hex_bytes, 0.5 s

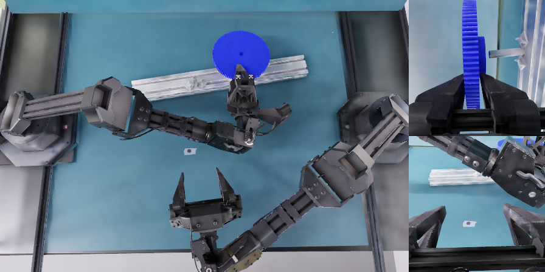R -6 790 142, -13 28 95, 99 -2 14, 72. L 95 845 428, -1 11 99, -2 99 -11, 14. Camera 954, 0 96 28, 100 0 0

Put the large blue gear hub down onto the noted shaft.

8008008008008008000008068538088B480B7FAFFF
